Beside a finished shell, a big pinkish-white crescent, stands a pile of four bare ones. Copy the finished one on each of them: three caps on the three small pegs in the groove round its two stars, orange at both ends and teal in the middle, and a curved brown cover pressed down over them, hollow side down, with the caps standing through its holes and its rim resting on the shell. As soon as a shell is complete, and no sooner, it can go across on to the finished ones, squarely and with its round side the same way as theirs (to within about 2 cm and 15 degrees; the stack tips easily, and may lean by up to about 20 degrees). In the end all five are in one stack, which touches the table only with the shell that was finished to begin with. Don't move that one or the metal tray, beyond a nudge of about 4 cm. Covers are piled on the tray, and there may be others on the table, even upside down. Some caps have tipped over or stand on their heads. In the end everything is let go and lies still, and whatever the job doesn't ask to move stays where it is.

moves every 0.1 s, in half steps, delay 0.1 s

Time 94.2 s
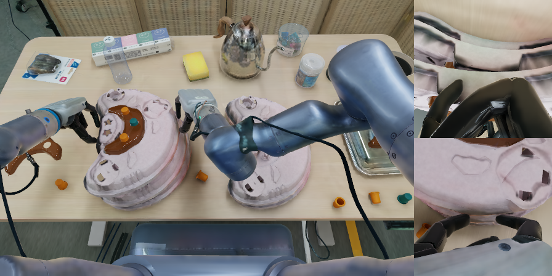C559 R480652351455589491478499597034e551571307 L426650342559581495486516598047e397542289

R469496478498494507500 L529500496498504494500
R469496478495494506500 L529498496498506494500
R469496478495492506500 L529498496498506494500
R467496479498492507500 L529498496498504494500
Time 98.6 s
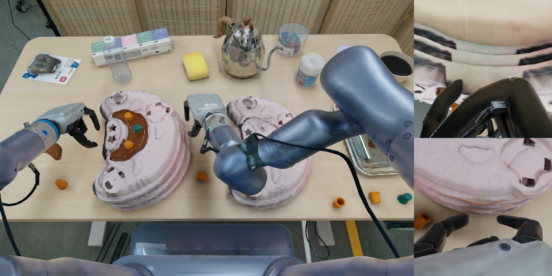C559 R488654350457590498479492597037e551572307 L426651341560580499489509599047e393548286

R634488469501512482500 L572430477503532510500
R636496465501512482500 L610474471505540514500
R636504459500512480500 L633506465505540511500
R636506459499512478500 L631516469508538511500
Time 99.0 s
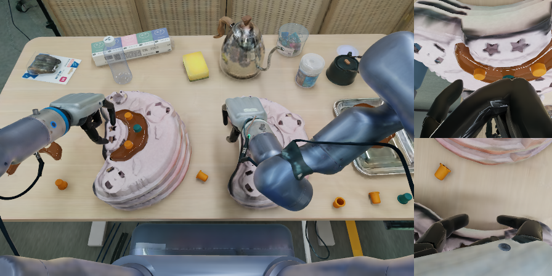C559 R515652344469595502486493599037e563568308 L442640336551585487514506599047e397539289

R635508461499514478500 L630522467507538510500
R635510461500514480500 L631520469507540510500
R634510456497512480500e564510475 L630522467508540511500
R636510455497512480500e564508473 L631524466509540508500
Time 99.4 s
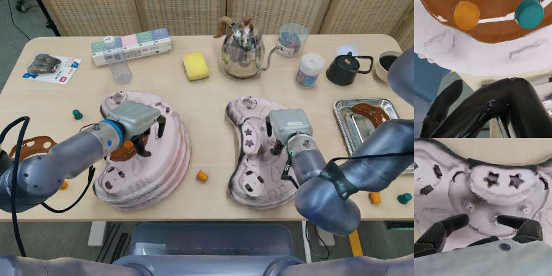C559 R542654336484599504494495600037e573568305 L469644329538590480542503591047e409552300

R635510458497514480500 L618548471509534506500
R635512458497514480500 L605572475509530506500
R634510459497512480500 L569582479506522505500
R637510457496512478500 L539582486502514503500
